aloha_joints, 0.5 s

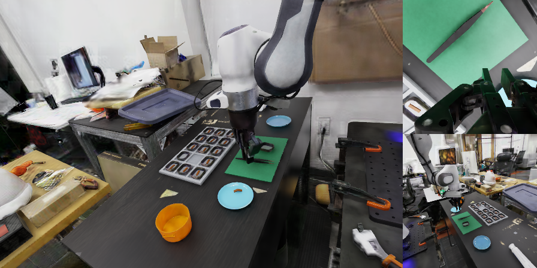R joints -15 14 20 -149 -16 163 -30, 436 61 71, 2 1 -100, -75 66 -1, 20. Camera 225 530 450, 54 -70 -47, -84 -50 -22
[-0.270, 0.239, 0.352, -2.599, -0.279, 2.842, -0.531, 0.23]

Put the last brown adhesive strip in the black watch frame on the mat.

[-0.004, 0.343, 0.268, -2.471, -0.287, 2.803, 0.040, 0.23]
